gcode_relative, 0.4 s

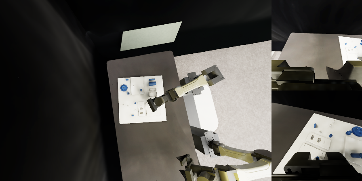R 403 -146 36, 68 18 -71, 26 -97 0, 9. L 332 244 223, 74 -2 -67, -1 -100 2, 73. Camera 520 -124 1058, -2 -16 -99, -98 20 -1

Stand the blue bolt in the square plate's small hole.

T1 G91 G1 X-7.3 Y-1.2 Z-2.0 A2.3 B-9.4 C-0.2 S0.0
